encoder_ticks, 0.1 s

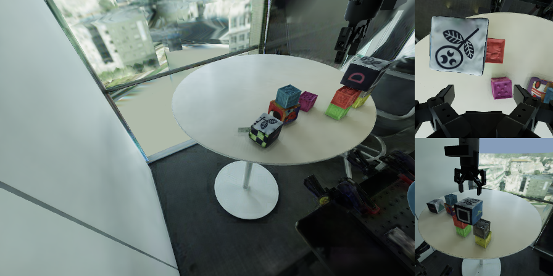R joints -207 -85 102 -102 -94 142, 486 -112 202, -12 -2 -99, -20 98 0, 85. Camera 151 532 460, 65 -23 -72, -42 -90 -10
-302,1076,3213,893,977,3665,85

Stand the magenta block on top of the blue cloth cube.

-197,1226,3209,807,942,3710,85
